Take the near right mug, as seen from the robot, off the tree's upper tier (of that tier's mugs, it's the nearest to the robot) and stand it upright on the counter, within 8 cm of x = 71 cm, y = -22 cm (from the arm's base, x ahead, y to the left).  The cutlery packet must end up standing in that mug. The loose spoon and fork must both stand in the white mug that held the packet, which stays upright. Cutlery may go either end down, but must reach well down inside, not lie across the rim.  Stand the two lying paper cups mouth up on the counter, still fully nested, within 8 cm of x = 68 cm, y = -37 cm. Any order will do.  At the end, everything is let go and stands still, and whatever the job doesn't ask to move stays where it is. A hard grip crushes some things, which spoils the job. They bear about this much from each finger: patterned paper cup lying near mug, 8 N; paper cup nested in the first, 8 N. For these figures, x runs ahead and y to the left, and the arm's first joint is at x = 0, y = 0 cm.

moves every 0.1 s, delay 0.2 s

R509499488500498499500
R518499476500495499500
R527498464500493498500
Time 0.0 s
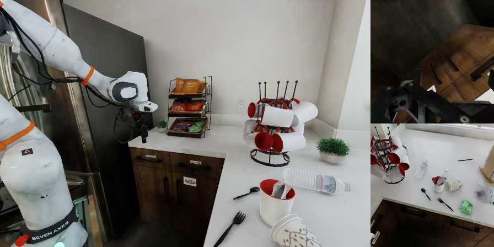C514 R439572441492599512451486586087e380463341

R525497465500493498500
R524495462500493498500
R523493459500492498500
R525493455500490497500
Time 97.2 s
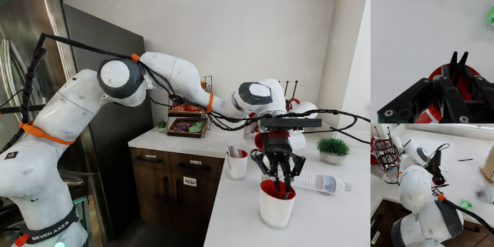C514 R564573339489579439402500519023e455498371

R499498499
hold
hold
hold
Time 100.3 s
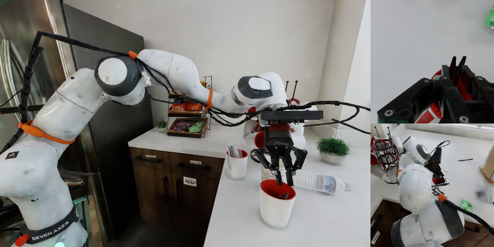C514 R565567339490579439402502519023e454497371

R492456500501500503540
R493473500501500502540
R494488499501500502540
R494497498501500503534
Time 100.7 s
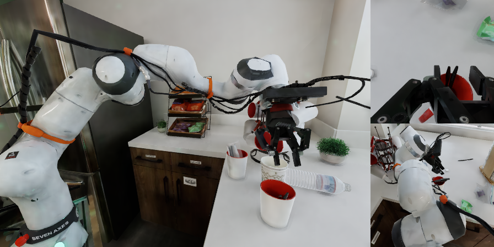C514 R565552339490578439402502519053e454496371

R493498497501500503525
R494498497501500503515
R496498498501500502506
R497498499
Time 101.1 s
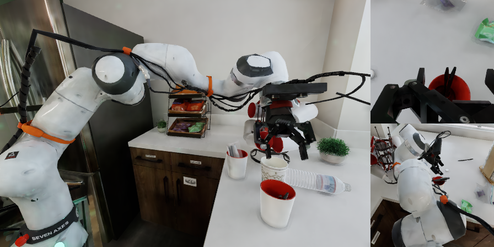C514 R565551339489578439402501519084e453496370

R498498501
R499499502
R499499502
R499500502
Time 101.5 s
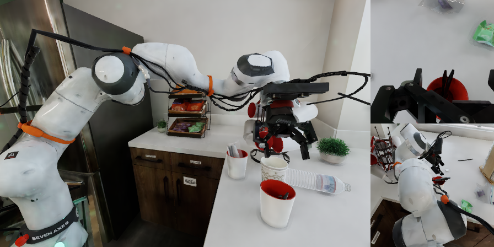C514 R564551338488578439402500519087e454496370

hold
hold
hold
hold
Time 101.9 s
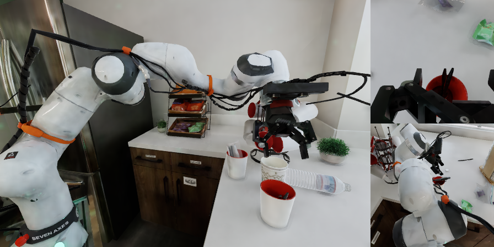C514 R564551339488579439402500519087e454496370

hold
hold
hold
hold
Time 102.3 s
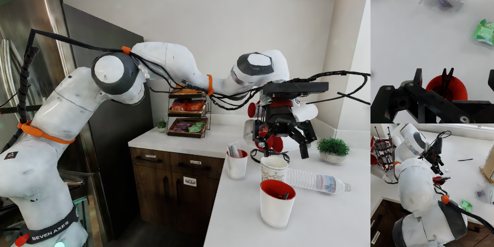C514 R564551339488579440402500519087e454496370

hold
hold
hold
hold
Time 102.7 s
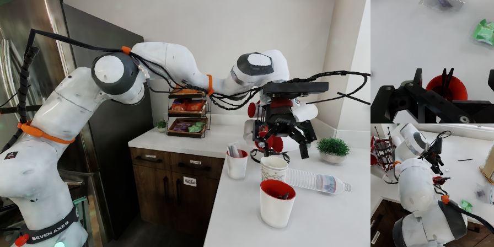C514 R564551339488579440402500519087e454496370

hold
hold
hold
hold
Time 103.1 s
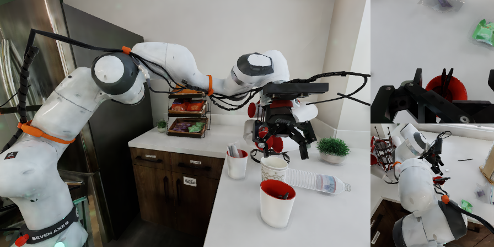C514 R564551339488579440402499519087e454496370

done
